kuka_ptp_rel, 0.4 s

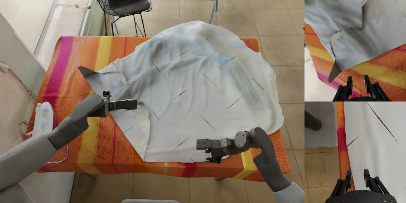R joints 94 78 -92 -105 23 25 79, 364 -282 62, 2 36 -93, 100 -1 2, 26. L joints -134 29 129 -89 -46 45 -42, 578 168 191, 57 5 -82, -82 1 -57, 25. Camera 130 -58 1013, 47 3 -88, 2 -100 -3

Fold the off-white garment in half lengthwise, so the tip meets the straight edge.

R: PTP_REL {A1 7.05, A2 -2.09, A3 -8.77, A4 -0.58, A5 -0.34, A6 -1.57, A7 0.11}
R: GRIP(25.7)
L: PTP_REL {A1 0.69, A2 -2.49, A3 0.08, A4 2.23, A5 4.04, A6 -2.84, A7 -4.52}
L: GRIP(25.2)
